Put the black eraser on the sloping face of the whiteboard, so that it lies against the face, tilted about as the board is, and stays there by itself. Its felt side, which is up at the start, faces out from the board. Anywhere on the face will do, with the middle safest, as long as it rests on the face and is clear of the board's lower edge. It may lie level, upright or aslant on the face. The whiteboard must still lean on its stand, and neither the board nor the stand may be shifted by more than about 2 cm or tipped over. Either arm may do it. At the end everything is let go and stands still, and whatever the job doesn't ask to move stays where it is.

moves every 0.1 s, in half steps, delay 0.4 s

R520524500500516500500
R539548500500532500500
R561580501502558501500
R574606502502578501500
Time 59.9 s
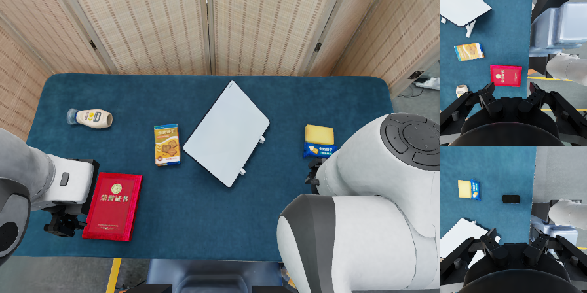C569 R549642273502600497502497400085e551556156 L425643271500600496499496400085e425557155

R574616501500592500500
R566614499500598500500
R556610501500600500500
R547606503502600501500
R540606503502602501500
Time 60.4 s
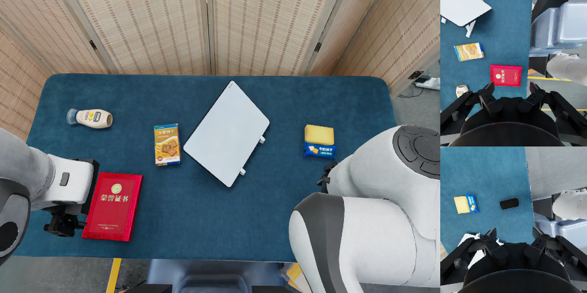C569 R557651273501600498474498403085e548555159 L425643271500600496499496400085e425557155

R539610502502602501500
R536618503502602501500
R534626502502602501500
R526632501500592500500
R519634502499582502500
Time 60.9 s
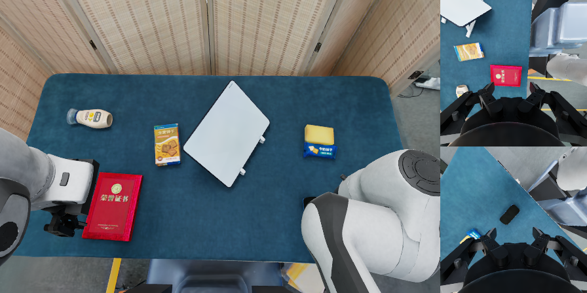C569 R568668273500600498427499432085e545552170 L425643271500600496499496400085e425557155

R508616501499556502500
R501596503499534502500
R498564504499518502500
R496536505499510502500
R498518505
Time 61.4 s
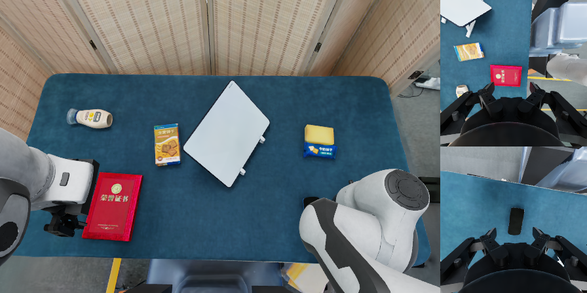C569 R575690273501600500401501488085e548549190 L425643271500600496499496400085e425557155

R499506508
R499504508
R499506506
R498506504
R499506502
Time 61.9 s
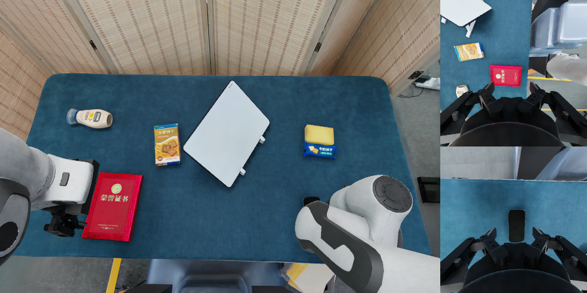C569 R575699273499600499400499498085e553549203 L425643271500600496499496400085e425557155

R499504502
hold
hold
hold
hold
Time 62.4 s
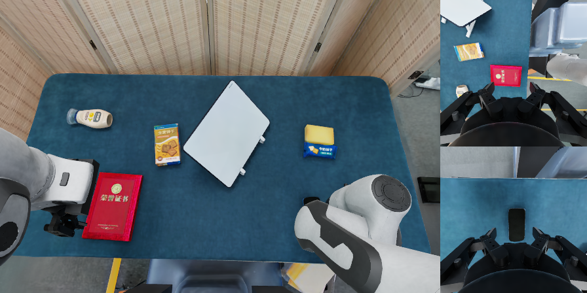C569 R575699273500600500400500500085e553549203 L425643271500600496499496400085e425557155

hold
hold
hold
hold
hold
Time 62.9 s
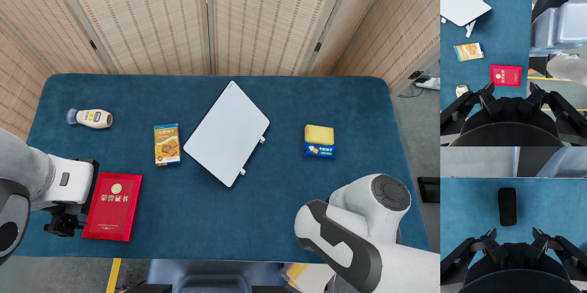C569 R575700274499600500400499500085e553549204 L425643271500600496499496400085e425557155

hold
R509504471501498498493
R518506445501496498493
R518506445501496498495
R518522445
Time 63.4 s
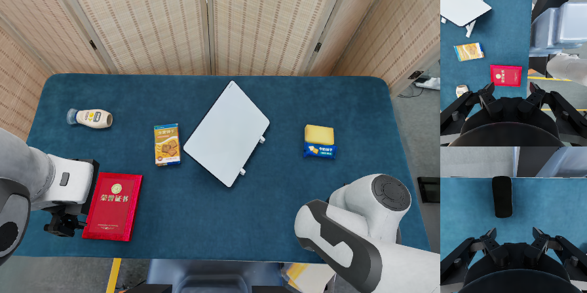C569 R575700274499600500400499500085e553549204 L425643271500600496499496400085e425557155

R515534456503494499500
R514542465503494499500
R510548472500494500500
R509546480498494499500
R508542486498494499500
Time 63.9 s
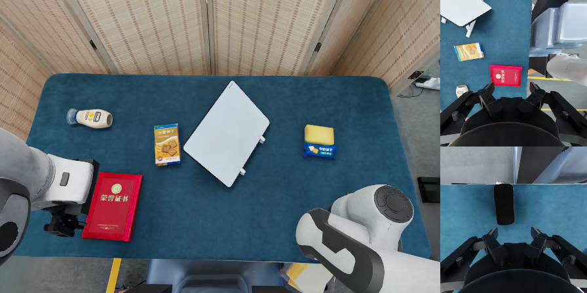C569 R577702268500600500400500501078e554549204 L425643271500600496499496400085e425557155

R509536491
R507532494
R506528496
R507526499
R507526499
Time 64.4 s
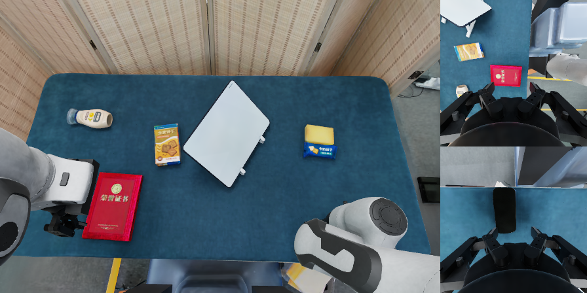C569 R577709265500600500400500499078e557551210 L425643271500600496499496400085e425557155

R506520501
R503518499
R500514500
R498510499
R498508499
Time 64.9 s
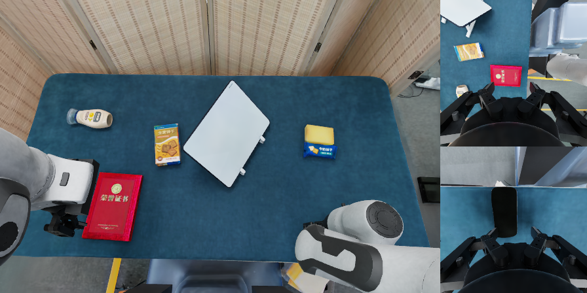C569 R578712264500600501400500499078e561552215 L425643271500600496499496400085e425557155

R498508499
R498508499
R498506499
R498504499
hold
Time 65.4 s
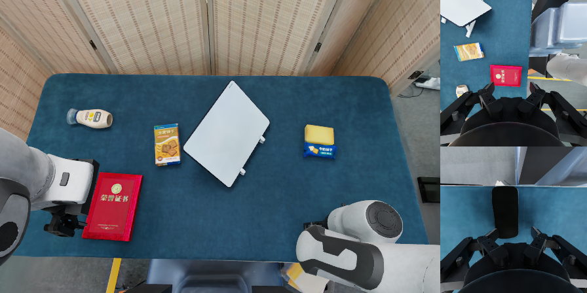C569 R578713264500600501400500499078e562553216 L425643271500600496499496400085e425557155

hold
hold
hold
hold
R504480491494498499507
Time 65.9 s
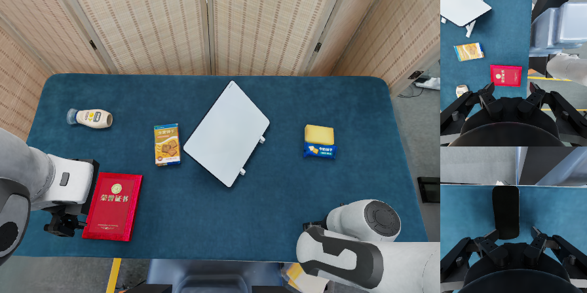C569 R578714264500600500400500498078e562553217 L425643271500600496499496400085e425557155

R506460483487498501507
R513450466476496500505
R519442454468496499500
R516450464475496497500
R519466458475496497500
R520482456475496497500
R521490453474498499500
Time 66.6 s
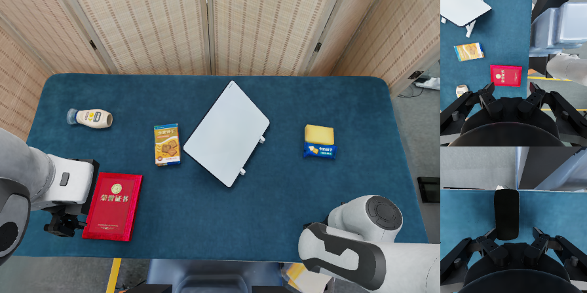C569 R579712262500600493400500498085e561552215 L425643271500600496499496400085e425557155

R520500465480500500500
R516506479489500500500
R513512486494500499500
R511516490
R510516493
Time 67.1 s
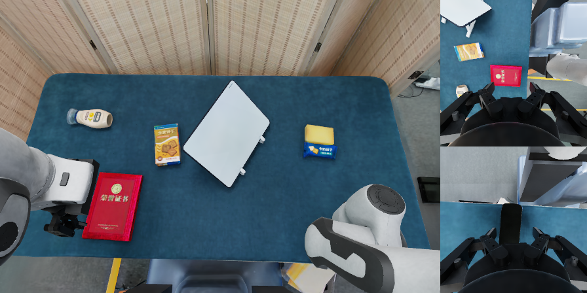C569 R581709255501598478400500495085e559551210 L425643271500600496499496400085e425557155

R511518496
R512514499
R511510500
R510504502
R510500502
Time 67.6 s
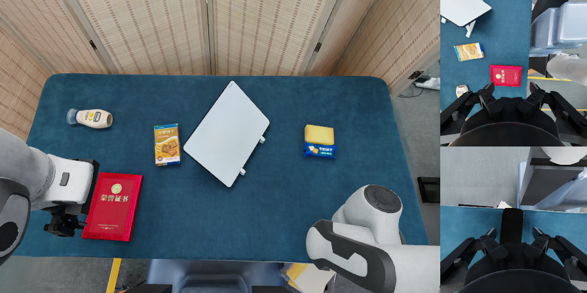C569 R581711252501597475400500495085e561552212 L425643271500600496499496400085e425557155

R510498502
R510496502
R508496501
R505496502
hold
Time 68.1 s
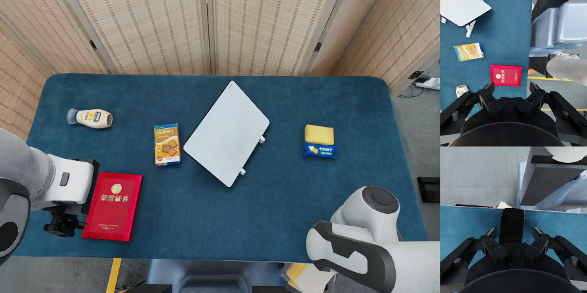C569 R582714252501597474400500495085e562553215 L425643271500600496499496400085e425557155

hold
hold
hold
hold
hold
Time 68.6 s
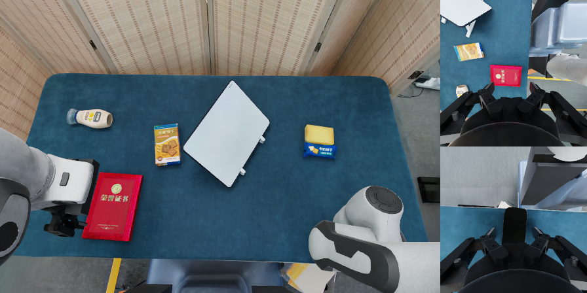C569 R583713252501597475400500496085e563553215 L425643271500600496499496400085e425557155

hold
hold
hold
R501498498499500502460
R501500498499500502460
R501498498499500502460
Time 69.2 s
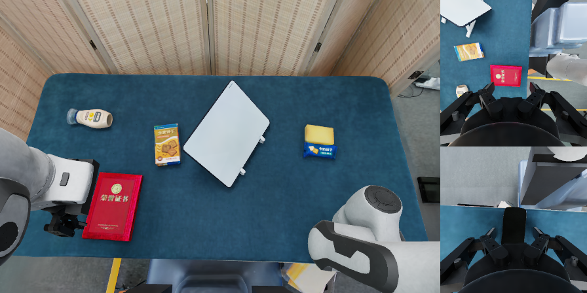C569 R583713253501597475400500495085e563553215 L425643271500600496499496400085e425557155

R498498499500500500460
R498498499498502499460
R496498498498502499460
R497500497497502501460
R497498497497502501460
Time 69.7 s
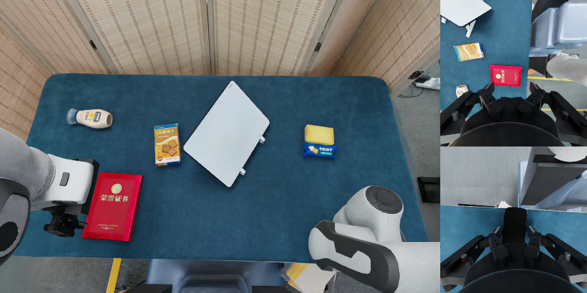C569 R583713252501597475400500495056e563553215 L425643271500600496499496400085e425557155

R492470503498502499460
R486442511
R464406541502504501490
R446380568507508503490
R425376594513512506490
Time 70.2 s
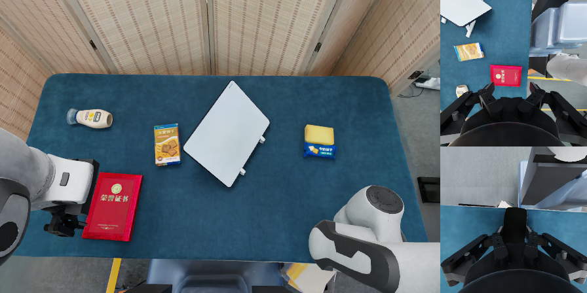C569 R583713253501597475400500495049e563553215 L425643271500600496499496400085e425557155

R413382606517516510490
R403400612519520515490
R400416615521526521490
R397434618520530524490
R396444620518532528490
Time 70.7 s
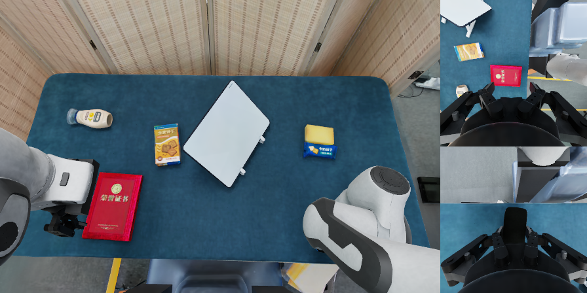C569 R575698262497597477400497502049e553549203 L425643271500600496499496400085e425557155

R393454625516534533490
R392460629514534537490
R392472633508534541490
R393482636504532544490
R391492640502528545490
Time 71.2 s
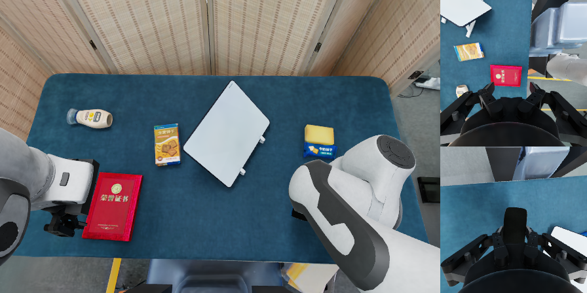C569 R556682283481598493403482515049e549549197 L425643271500600496499496400085e425557155

R391502644499526546490
R391514646496520544490
R392526647495516541490
R405544633493510534490
R415558622493506530490
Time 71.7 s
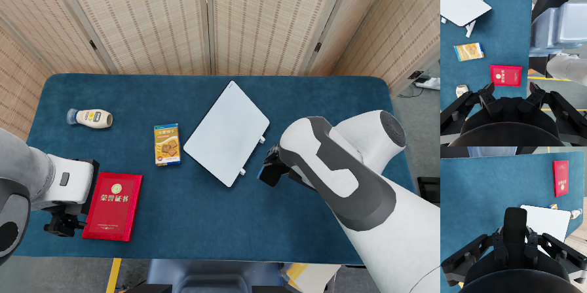C569 R534674306456589508416456531049e550550206 L425643271500600496499496400085e425557155

R442566590494502519490
R463568567495500511490
R485552544496500505490
R496534529
R504520521
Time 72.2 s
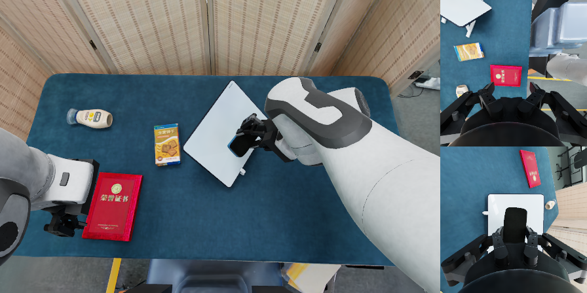C569 R515676326437577510431439539049e552556225 L425643271500600496499496400085e425557155

R505512518
R505512513
R506514511
R505514509
R506514507
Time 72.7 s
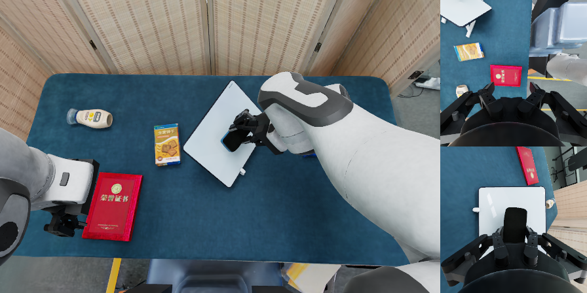C569 R511682332435575508433438540049e553561235 L425643271500600496499496400085e425557155

R506510505
R505506504
R503500503
hold
hold
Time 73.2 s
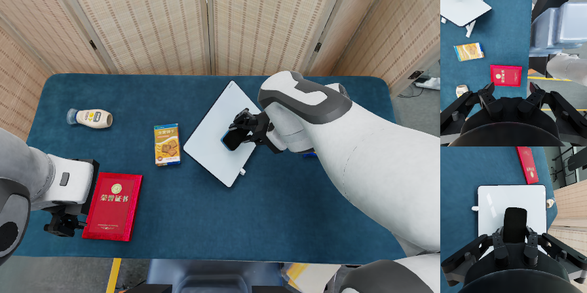C569 R511683333434575508433437541049e553562236 L425643271500600496499496400085e425557155

hold
hold
hold
hold
hold
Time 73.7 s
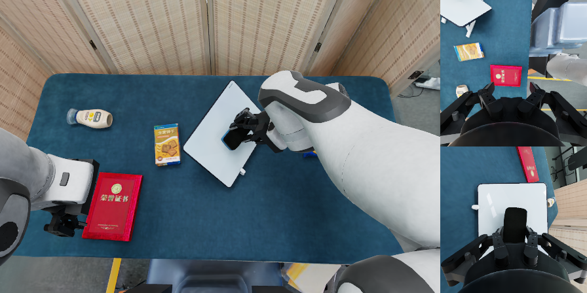C569 R511684334435575508433438541049e553562237 L425643271500600496499496400085e425557155

R502500496
R502500496
R496508500
R490516502501498498490
R485520504
R488520503
R487522505
R490522508
R488522512
R485524513
R484522517
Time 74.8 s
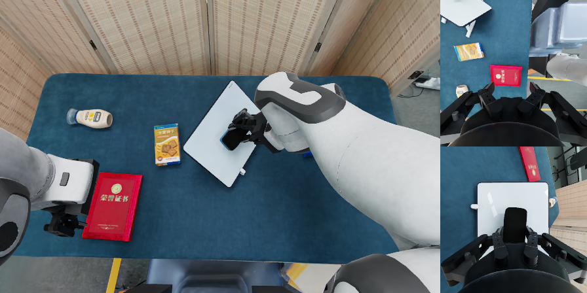C569 R510685334436576508432438540049e552563238 L425643271500600496499496400085e425557155

R486518516
R489512515
R492508514
R492504512
R493504510
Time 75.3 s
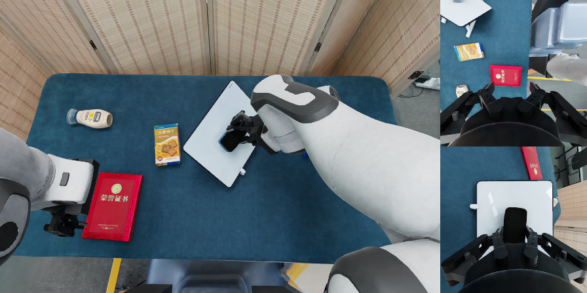C569 R509688334436577508432439540049e552564239 L425643271500600496499496400085e425557155

R494504508
R495504506
R498502504
hold
hold
